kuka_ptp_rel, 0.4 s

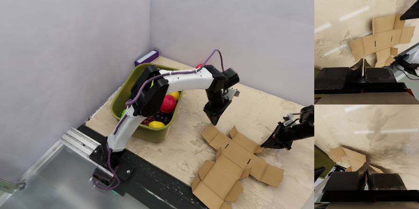R joints -1 127 97 -59 -24 11, 394 -238 42, 2 41 -91, -20 -89 -40, 1. L joints -35 125 110 -56 15 -20, 351 -10 110, 10 -40 -91, -31 -88 35, 0. Camera -133 13 741, 55 31 -78, 50 -87 1

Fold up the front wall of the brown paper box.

R: PTP_REL {A1 -0.03, A2 -0.06, A3 -0.08, A4 0.08, A5 0.02, A6 -0.03}
R: GRIP(0.0)
L: PTP_REL {A1 -1.30, A2 5.85, A3 -1.61, A4 7.08, A5 1.37, A6 -1.23}
